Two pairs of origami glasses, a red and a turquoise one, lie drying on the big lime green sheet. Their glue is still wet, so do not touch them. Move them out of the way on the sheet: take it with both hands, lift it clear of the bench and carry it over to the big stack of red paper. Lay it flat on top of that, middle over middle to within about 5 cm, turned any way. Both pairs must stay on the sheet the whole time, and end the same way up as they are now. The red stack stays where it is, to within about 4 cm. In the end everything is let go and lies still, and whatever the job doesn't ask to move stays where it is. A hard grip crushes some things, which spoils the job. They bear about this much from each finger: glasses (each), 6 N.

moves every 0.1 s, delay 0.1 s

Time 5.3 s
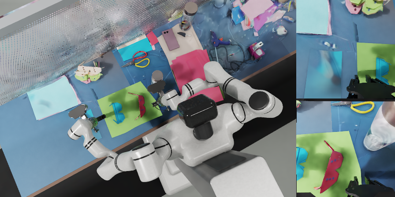C580 R512801294483598509590512541025e572716312 L429800272508597523589483541025e460723216

R499504503 L502505501
R499506502 L502506502
R499506501e496491507 L503507502
R499506501e495488508 L502506503
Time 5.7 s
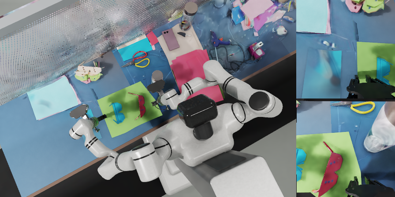C580 R511803295483598510590512541025e571714313 L430802272508597523589483541025e461724216

R499503504 L502504502
R500504502 L501504501
R500506500 L500506501
R500507499e497494503 L500507500
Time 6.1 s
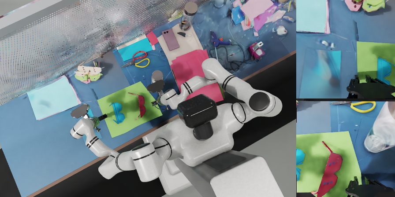C580 R511804296483598510590512541025e570711314 L430804273508597523589483541025e461724216

R500507499e496492504 L501507501
R499504502 L501505501
R500503501 L501504501
R500503500 L500504501
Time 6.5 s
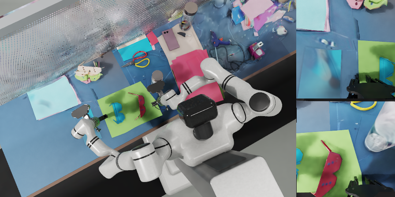C580 R511807296483598510590512541025e568710315 L430806272508597523589483541025e462725217

R500504500e497494503 L501504501
R500504499e496494503 L500504501
R499503501 L500504501
R500504501 L501504501
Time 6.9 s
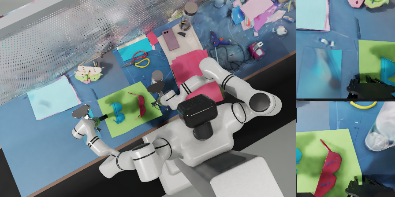C580 R511808296483598510590512541025e567709315 L430808272508597523589483541025e462725217

R500504500 L501504501
R500504499 L501504501
R500504499 L500503501
R500504499 L500504501
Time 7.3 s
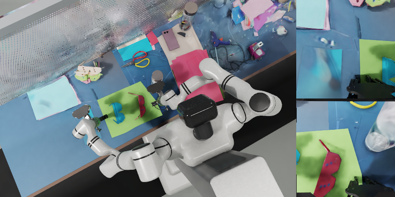C580 R511810296483598510590512541025e567709315 L430809273508597523589483541025e462725217

R500500500 L500500500
hold
hold
hold
R500500500500500500475 L500500500500500500475
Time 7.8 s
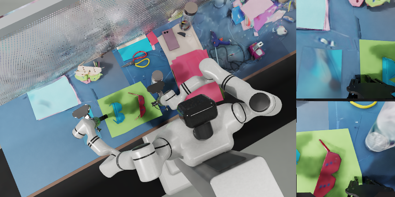C580 R511810296483598510590512541025e567709314 L430809273508597523590483541024e462725218

R500500500500500500475 L500500500500500500475
R500500500500500500487 L500500500500500500487
R502500501500500499492 L498500500500500501492
R502500501500500499492 L498500500500500501492
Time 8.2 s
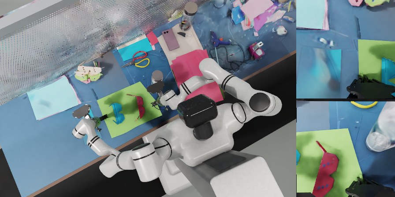C580 R511810296482598509590512542009e567709314 L431809273509597523590482541009e462725218

R501500501501500500492 L498500500500500500492
L498500500
hold
R502501501
